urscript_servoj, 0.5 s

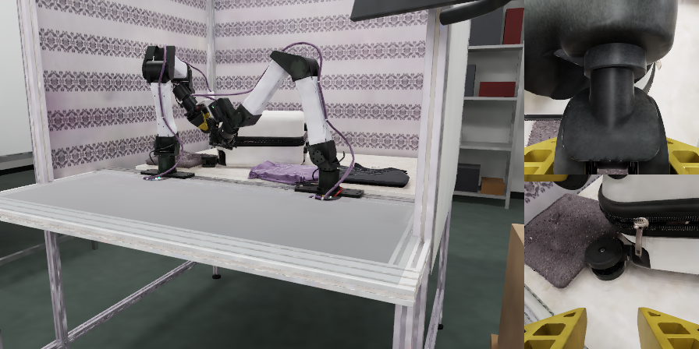R joints 87 105 54 19 38 37, 121 155 108, 64 64 -42, 60 -76 -25, 31. L joints 22 75 61 -76 37 92, 223 277 158, 19 -56 -81, -95 -30 -2, 43. Camera -1213 -687 312, 88 44 -20, 45 -89 0
servoj([1.5212, 1.8373, 0.9464, 0.3324, 0.6699, 0.6416]) # right
rq_move(171) # right
servoj([0.3829, 1.3022, 1.0562, -1.3265, 0.6452, 1.6141]) # left
rq_move(136) # left

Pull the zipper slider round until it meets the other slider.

servoj([1.5206, 1.8464, 0.9528, 0.3538, 0.7139, 0.6600]) # right
rq_move(173) # right
servoj([0.3973, 1.3046, 1.0932, -1.4159, 0.5723, 1.6720]) # left
rq_move(255) # left
